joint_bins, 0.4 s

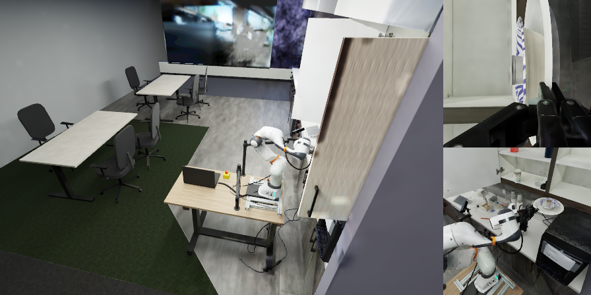R joints -16 -53 -11 -143 -143 183 44, 422 -152 651, 94 -35 -4, -3 3 -100, 4. Camera -116 -1711 1646, -20 82 -54, 97 24 0

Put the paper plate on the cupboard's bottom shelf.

203 168 61 188 111 137 115 0
